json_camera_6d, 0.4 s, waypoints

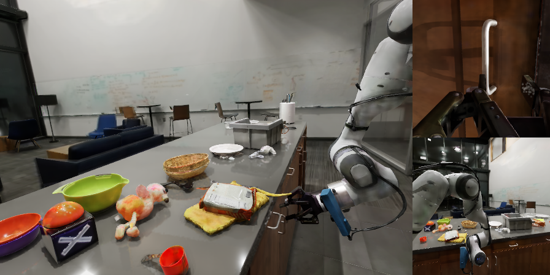R 294 276 766, -80 44 41, -45 -89 7, 43. Camera 377, -6 -98 -21
{"arm": {"position": [0.294, 0.276, 0.766], "rotation": [-0.397, 0.130, -0.909, -0.452, -0.889, 0.070], "gripper": 0.043}}

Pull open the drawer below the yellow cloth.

{"arm": {"position": [0.298, 0.292, 0.761], "rotation": [-0.361, 0.146, -0.921, -0.471, -0.881, 0.045], "gripper": 0.043}}
